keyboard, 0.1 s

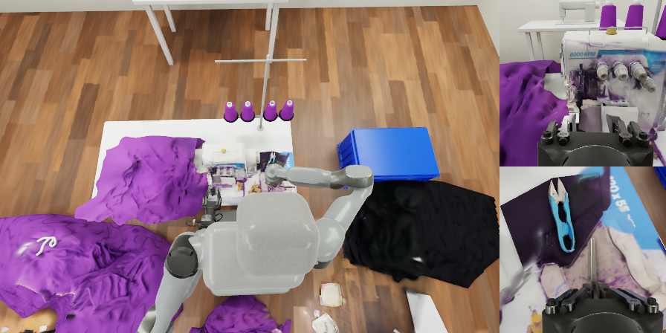R 150 1385 365, 6 98 16, 93 0 -37, 9. L -174 1256 282, 2 43 90, 100 0 -2, 49. Camera 1403, 1 95 31, 100 -1 0

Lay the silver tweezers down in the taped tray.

R> f2 x9
